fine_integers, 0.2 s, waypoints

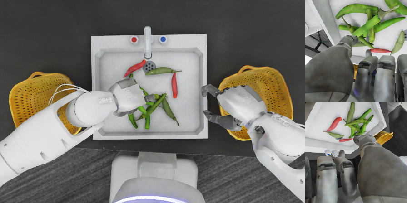R 419 -151 191, -4 41 -91, -100 -8 0, 38, tips -48 -71 198, -46 -117 197, -24 -75 101, -4 -76 95, 16 -83 86. L 416 44 102, -7 -12 -99, 67 -74 4, 35, tips -47 71 200, -45 114 199, -21 73 101, -1 75 98, 17 80 87. Camera 435 -1 856, -2 1 -100, 1 -100 -1
41855,-15098,19109,-20767,19089,4494,3787,-4818,-7074,19820,-4640,-11684,19679,-2384,-7481,10111,-378,-7638,9502,1636,-8318,8588,41592,4450,10162,28469,11010,-1679,3543,-4658,7103,19972,-4498,11406,19867,-2101,7330,10125,-61,7529,9760,1688,7974,8669

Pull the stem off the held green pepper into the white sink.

41870,-15101,19127,-20754,19084,4499,3767,-4818,-7075,19820,-4643,-11692,19681,-2384,-7481,10111,-377,-7637,9503,1636,-8318,8588,41503,4737,9865,28686,10941,-1336,3830,-4637,7151,19957,-4477,11346,19849,-2101,7330,10125,-61,7529,9760,1688,7974,8669
